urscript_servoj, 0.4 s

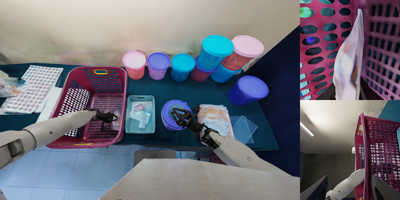R joints 22 -52 29 126 -117 -5 12, 358 -69 352, 64 77 -1, 0 0 -100, 59. L joints 36 63 -87 -76 -81 -37 -29, 401 331 57, 0 -71 -71, 0 71 -71, 24. Torso joints -94. Base. Head 0 63. Camera 160 59 894, 44 0 -90, 0 -100 0
servoj([0.3819, -0.9006, 0.4988, 2.2010, -2.0371, -0.0818, 0.2068]) # right
rq_move(87) # right
servoj([0.6326, 1.1052, -1.5257, -1.3227, -1.4070, -0.6457, -0.5026]) # left
rq_move(188) # left
set_torso([-0.094])
set_base([0.000, 0.000, 0.0000])
set_head([0.0007, 1.1031])

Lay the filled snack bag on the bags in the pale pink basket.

rq_move(86) # right
servoj([0.6334, 1.1317, -1.5194, -1.3516, -1.4096, -0.6250, -0.5155]) # left
rq_move(209) # left
